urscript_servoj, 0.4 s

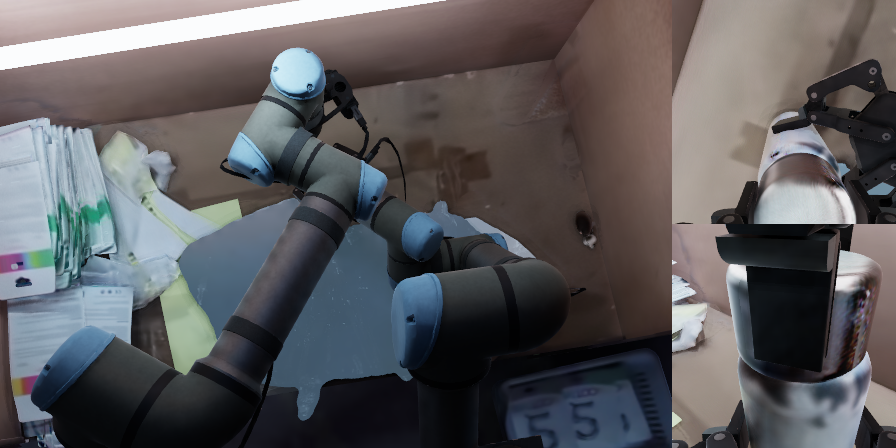R joints 88 -47 117 -220 -51 -19, 665 -28 92, 72 60 -36, 64 -77 0, 66. L joints 52 -54 64 -98 -88 30, 662 -33 173, -1 0 -100, -93 -37 0, 60. Camera 224 -18 1405, 23 -4 -97, -17 -99 0
servoj([1.5384, -0.8228, 2.0449, -3.8481, -0.8918, -0.3372]) # right
rq_move(64) # right
servoj([0.9129, -0.9481, 1.1134, -1.7182, -1.5430, 0.5254]) # left
rq_move(79) # left

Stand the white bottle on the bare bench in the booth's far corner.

rq_move(182) # right
servoj([0.9143, -0.9643, 1.0671, -1.6540, -1.5430, 0.5271]) # left
rq_move(24) # left
